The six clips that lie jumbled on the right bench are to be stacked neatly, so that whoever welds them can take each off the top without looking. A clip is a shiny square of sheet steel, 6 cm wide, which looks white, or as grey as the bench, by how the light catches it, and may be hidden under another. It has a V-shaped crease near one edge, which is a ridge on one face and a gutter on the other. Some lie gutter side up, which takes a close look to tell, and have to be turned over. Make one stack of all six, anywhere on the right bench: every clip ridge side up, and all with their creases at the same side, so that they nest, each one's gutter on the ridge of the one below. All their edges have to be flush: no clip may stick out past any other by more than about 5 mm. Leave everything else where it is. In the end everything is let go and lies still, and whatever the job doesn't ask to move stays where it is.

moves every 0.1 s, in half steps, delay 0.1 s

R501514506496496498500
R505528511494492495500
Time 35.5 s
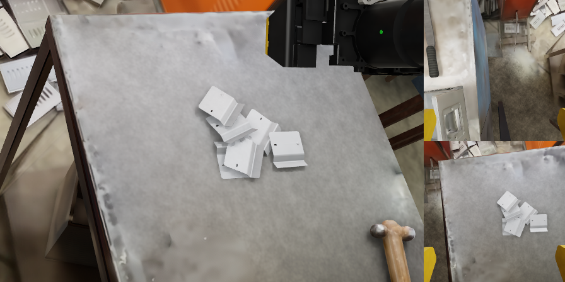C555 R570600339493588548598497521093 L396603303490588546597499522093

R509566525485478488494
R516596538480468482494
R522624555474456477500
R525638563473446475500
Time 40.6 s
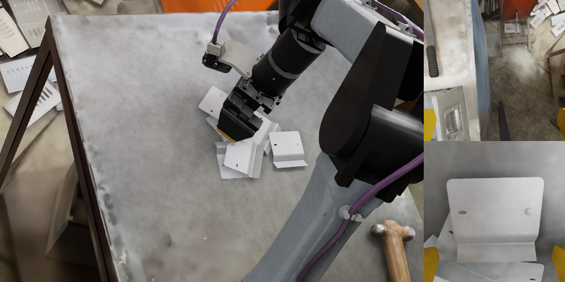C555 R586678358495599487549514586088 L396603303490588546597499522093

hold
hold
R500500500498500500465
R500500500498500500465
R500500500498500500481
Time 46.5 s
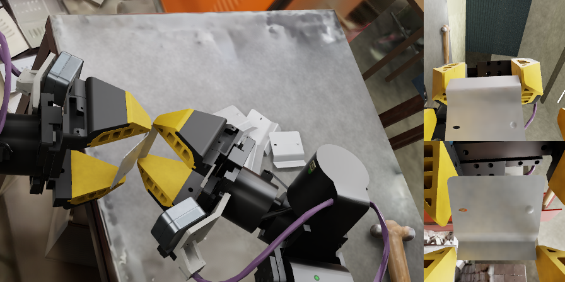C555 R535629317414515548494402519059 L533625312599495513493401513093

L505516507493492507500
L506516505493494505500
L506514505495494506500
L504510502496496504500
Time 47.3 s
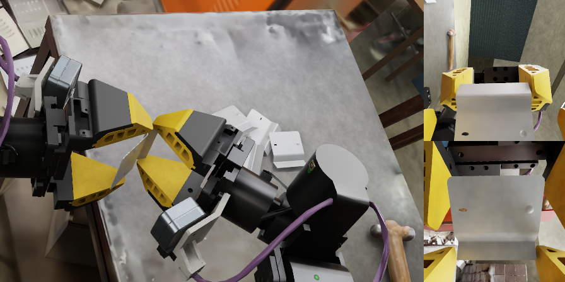C555 R535629317414515548494402520059 L534627313599498517496401516093

hold
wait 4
L500498498500500500460
L500498498500500500460
L500498498500500500478
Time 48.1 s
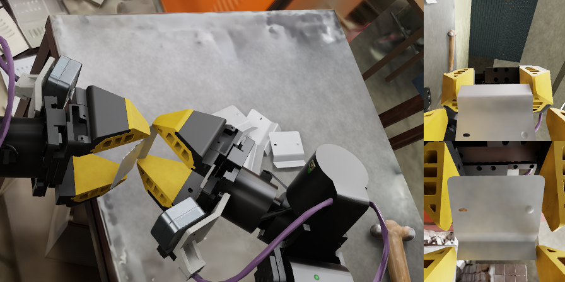C555 R535629317414515548494402520059 L534627313599499517496401516067

L500496498502500498493
L500496498502500498493
L500496498502500498493
R500500500500498500523 L500496498
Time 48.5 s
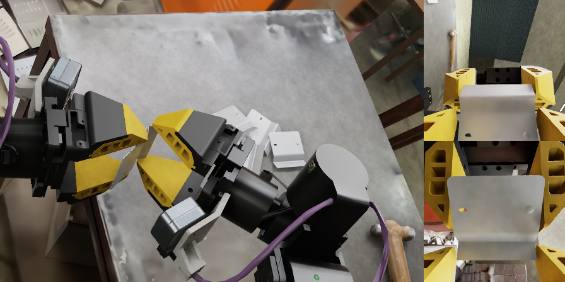C555 R535629317414515548494402520059 L534628313599499517496401516059

R500500500500498500523 L500496498
R513496493500498500515 L500496498
R524492484 L498496500
R543498497488510499500 L498496502
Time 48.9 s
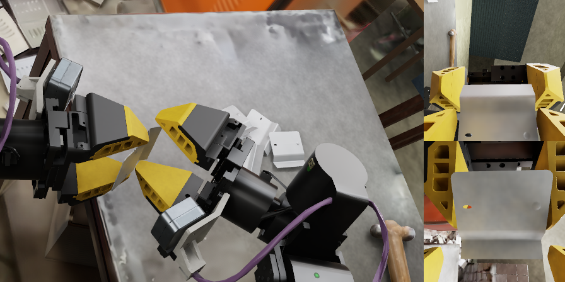C555 R537631317415517549493403522081 L534627313599499517496401516059

R551498510476516495500 L498496502
R561512533459528490506 L500504502508498505490
R567532550441538486506 L504512504513496511490
R576552557432548479500 L511534509529492525504
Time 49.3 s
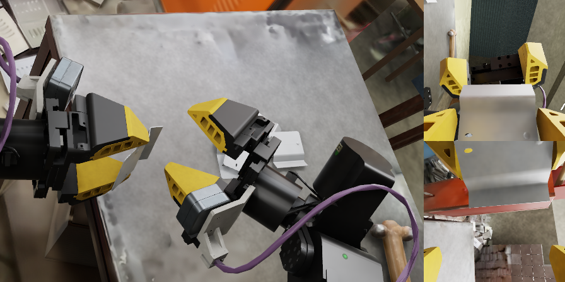C555 R546633321423528557494407537085 L534627313599499517496401514059

R586560562431554472500 L517552512542488539500
R598566563429558466500 L525572515560488557500
R606568562427560464500 L528588519571488570500
R611568554430560460500 L526598523578494581500
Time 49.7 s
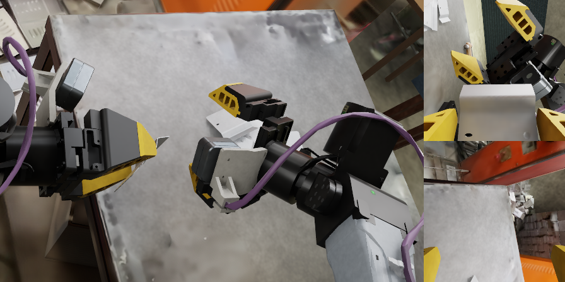C555 R560646332445562556497432573086 L538633314597512523515402487059

R611568548430558456500 L521610524579500589500
R612564540433556452500 L516622524576508597500
R613564536433552450500 L510628521574514601500
R608562528437548449500 L504626515571524604500
